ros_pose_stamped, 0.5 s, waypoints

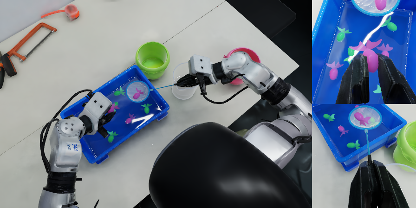R 239 -186 149, 51 66 -56, 79 -61 -1, 4. L 318 22 121, 12 -69 -71, -99 -11 -6, 15. Camera 96 39 726, 24 -21 -95, -66 -75 0
right_pose: {position: {x: 0.2392, y: -0.1862, z: 0.1492}, orientation: {x: -0.793, y: -0.387, z: -0.421, w: 0.209}}
right_gripper: {position: 0.0041}
left_pose: {position: {x: 0.3176, y: 0.0222, z: 0.1210}, orientation: {x: 0.683, y: -0.623, z: 0.301, w: 0.234}}
left_gripper: {position: 0.0147}

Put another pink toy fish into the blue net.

right_pose: {position: {x: 0.2392, y: -0.1866, z: 0.1487}, orientation: {x: -0.792, y: -0.387, z: -0.421, w: 0.216}}
right_gripper: {position: 0.0000}
left_pose: {position: {x: 0.3167, y: 0.0197, z: 0.1444}, orientation: {x: 0.679, y: -0.621, z: 0.304, w: 0.247}}
left_gripper: {position: 0.0067}
